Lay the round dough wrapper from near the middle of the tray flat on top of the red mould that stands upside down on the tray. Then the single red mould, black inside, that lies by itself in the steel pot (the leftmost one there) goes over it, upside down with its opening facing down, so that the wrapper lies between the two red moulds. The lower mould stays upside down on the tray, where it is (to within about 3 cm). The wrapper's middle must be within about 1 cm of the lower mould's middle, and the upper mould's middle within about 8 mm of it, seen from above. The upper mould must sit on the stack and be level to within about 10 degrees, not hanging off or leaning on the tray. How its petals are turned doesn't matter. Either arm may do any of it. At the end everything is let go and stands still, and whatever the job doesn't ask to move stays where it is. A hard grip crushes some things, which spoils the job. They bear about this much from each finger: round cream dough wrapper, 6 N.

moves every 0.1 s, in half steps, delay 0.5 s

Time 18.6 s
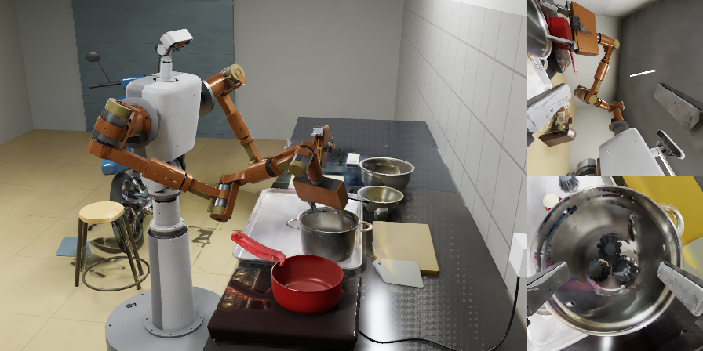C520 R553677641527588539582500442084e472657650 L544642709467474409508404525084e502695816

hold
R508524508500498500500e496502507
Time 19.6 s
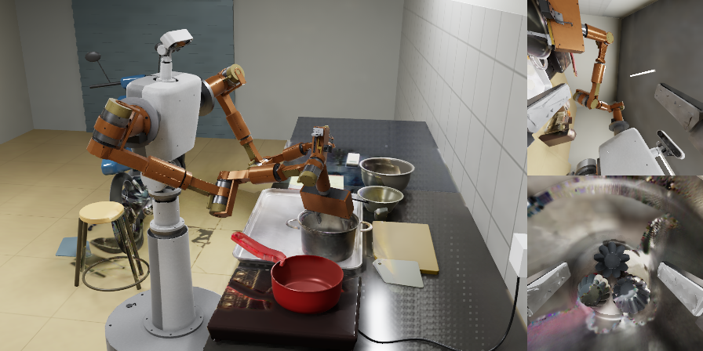C520 R558690649524589538585500447084e470657655 L544642709467473409508404525084e502695816

Re504482522
R505524503e497506497
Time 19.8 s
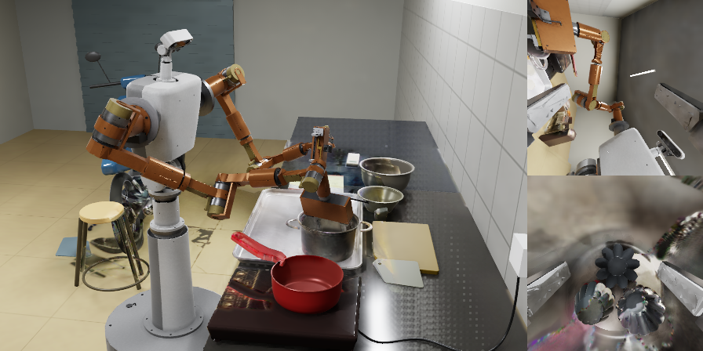C520 R558697653522590538586500450084e468659656 L544642709467473409508404525084e502695816

R511568510e487520491
R511574510e487522491
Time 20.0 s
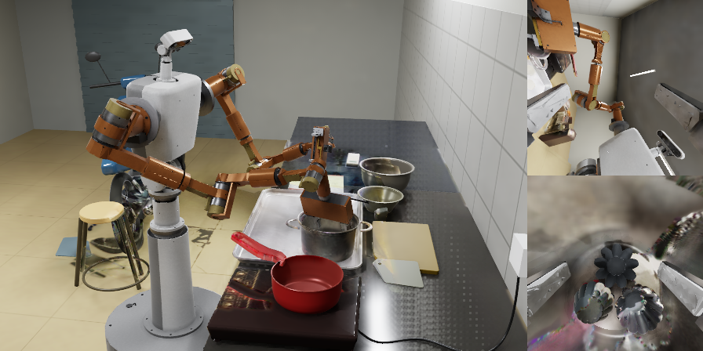C520 R558696653522590538586500449084e468659656 L544642709467473409508404525084e502695816

R501538504e493510496
R498510500
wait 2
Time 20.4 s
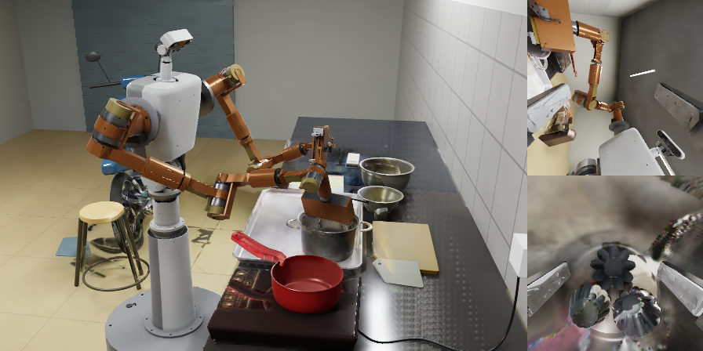C520 R559697653523590537586499449084e468659656 L544642709467473409508404525084e502695816

hold
R500500500500500500495
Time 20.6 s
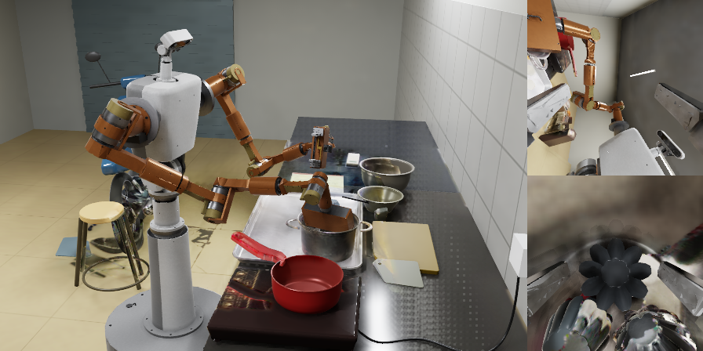C520 R559708654522590538586500450084e466662655 L544642709467473409508404525084e502695816

R500500500500500500495
R500500500500500500493
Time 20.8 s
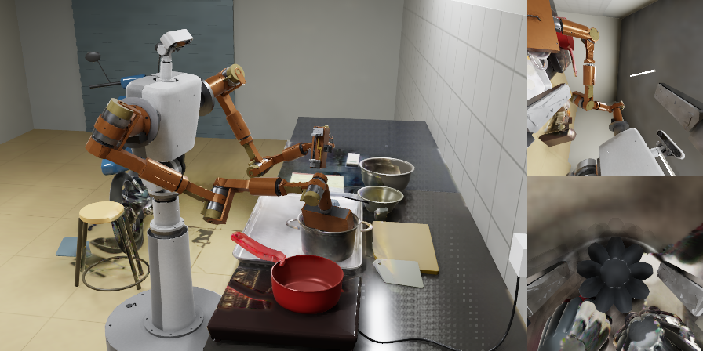C520 R559708654522590538586500449084e466662655 L544642709467473409508404525084e502695816

R500500500500500500493
R500500500500500500493
R500500500500500500493
R500500500500500500493
